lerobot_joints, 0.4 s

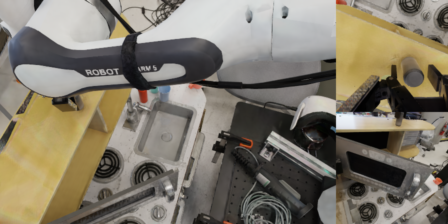R joints 9 30 -6 -77 3 108 -22, 708 47 529, 0 0 -100, -42 91 0, 50. Camera 397 305 1090, 16 -46 -88, -94 -34 0
{"j1.pos": 8.7, "j2.pos": 29.7, "j3.pos": -6.4, "j4.pos": -77.3, "j5.pos": 2.7, "j6.pos": 108.0, "j7.pos": -22.0, "grip.pos": 57}

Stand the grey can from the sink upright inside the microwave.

{"j1.pos": 7.1, "j2.pos": 18.3, "j3.pos": -5.3, "j4.pos": -100.2, "j5.pos": 9.9, "j6.pos": 134.5, "j7.pos": -28.0, "grip.pos": 56}
